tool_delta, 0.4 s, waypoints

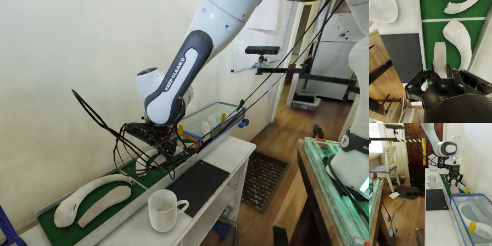R -77 424 606, 12 99 13, -76 1 65, 44. Camera 514, 0 42 91, 100 0 0

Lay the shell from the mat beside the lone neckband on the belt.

R510513530501495502460
